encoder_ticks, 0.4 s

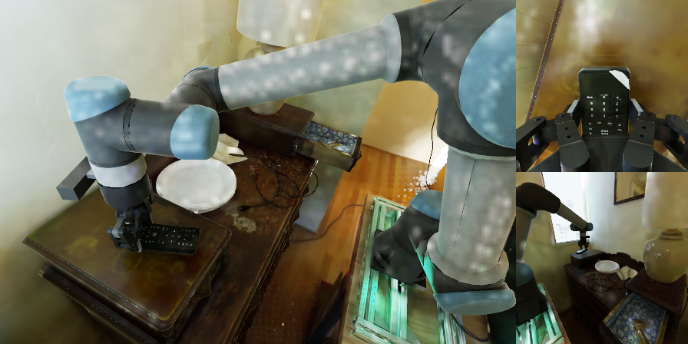R joints -160 -63 85 -110 -88 -5, 560 354 160, -5 2 -100, 42 -91 -4, 53. Camera 260 552 609, 26 -72 -64, -90 -43 12
225,1331,3014,799,1049,1990,53

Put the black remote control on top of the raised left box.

225,1344,3031,769,1048,1990,12
